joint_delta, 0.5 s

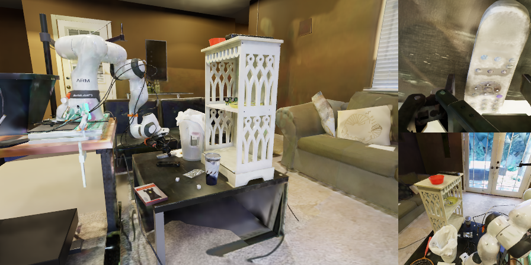R joints 54 89 -11 -97 8 205 29, 440 341 19, 39 13 -91, -32 95 0, 71. Camera 184 -1166 517, 31 93 -21, 95 -32 0

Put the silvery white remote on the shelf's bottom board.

R497502501505498493499437
